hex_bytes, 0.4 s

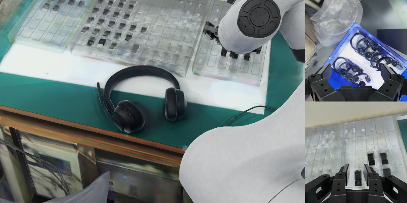R 169 817 884, -2 77 64, 93 25 -26, 26. L -461 562 319, -1 100 2, 50 2 -87, 85. Camera 874, 0 76 65, 100 0 0

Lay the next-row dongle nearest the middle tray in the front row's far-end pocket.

7D17E182D5A97FF610B09800800800800800800004
